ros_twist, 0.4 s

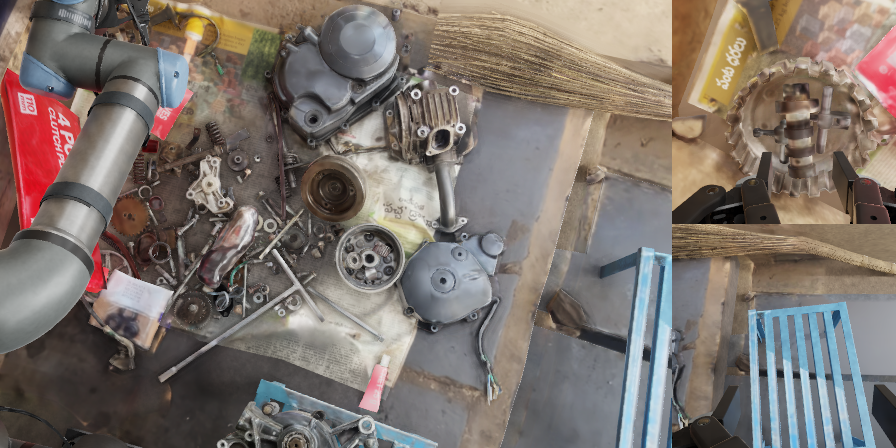R 370 -459 446, 50 1 -87, 2 -100 -1, 88. L 695 601 88, 8 13 -99, -88 -46 -13, 43. Camera 265 75 1532, 16 4 -99, 27 -96 0

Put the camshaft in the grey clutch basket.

right_twist: {linear: {x: 0.000, y: 0.000, z: 0.000}, angular: {x: 0.00, y: 0.00, z: 0.00}}
right_gripper: {position: 0.088}
left_twist: {linear: {x: -0.010, y: -0.061, z: 0.136}, angular: {x: 0.00, y: -0.01, z: 0.00}}
left_gripper: {position: 0.044}
